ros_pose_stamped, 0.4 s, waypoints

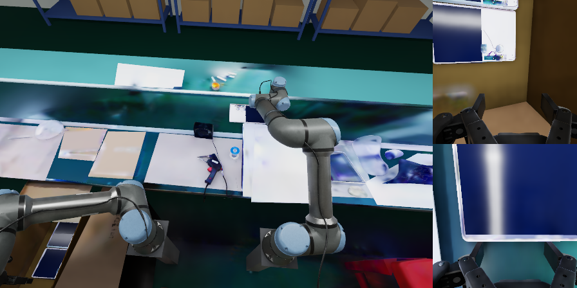R 826 -310 -2, 4 2 -100, 100 1 4, 80. L -211 908 -180, 1 -32 -95, 3 -95 32, 75. Camera -186 -10 1079, 57 2 -82, 7 -100 2
right_pose: {position: {x: 0.8263, y: -0.3105, z: -0.0024}, orientation: {x: 0.703, y: 0.711, z: 0.022, w: 0.010}}
right_gripper: {position: 0.0796}
left_pose: {position: {x: -0.2111, y: 0.9079, z: -0.1795}, orientation: {x: 0.986, y: 0.014, z: 0.002, w: 0.164}}
left_gripper: {position: 0.0747}

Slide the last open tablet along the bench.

right_pose: {position: {x: 0.8261, y: -0.2844, z: -0.0026}, orientation: {x: 0.703, y: 0.711, z: 0.022, w: 0.010}}
left_pose: {position: {x: -0.2117, y: 0.9015, z: -0.1542}, orientation: {x: 0.986, y: 0.014, z: 0.003, w: 0.167}}
left_gripper: {position: 0.0843}
